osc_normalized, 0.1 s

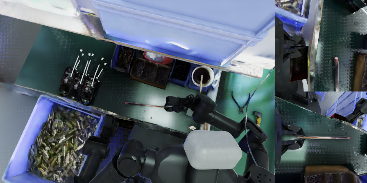R 313 101 12, -10 46 -88, 98 19 -1, 8. L 152 392 -58, 57 -4 -82, 4 -100 7, 3. Camera 77 228 1367, 21 5 -98, 27 -96 0

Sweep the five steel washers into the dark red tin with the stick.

[-0.035, -0.006, 0.000, -0.004, -0.003, 0.027, 0.88, 0.000, 0.000, 0.000, 0.000, 0.000, 0.000, 1.00]
